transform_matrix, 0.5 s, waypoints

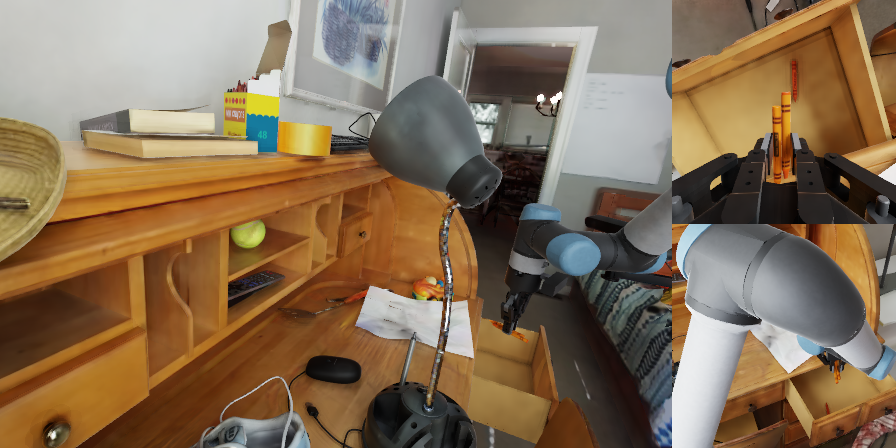R 363 -449 215, 2 -7 -100, 38 92 -6, 16. Camera 459 477 645, 38 -89 -26, -91 -41 10
matrix: -0.924 0.382 0.016 0.363 0.380 0.922 -0.068 -0.449 -0.041 -0.057 -0.998 0.215; gripper: 0.016

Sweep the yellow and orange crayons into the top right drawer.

matrix: -0.940 0.341 0.003 0.343 0.340 0.938 -0.069 -0.460 -0.027 -0.063 -0.998 0.077; gripper: 0.000
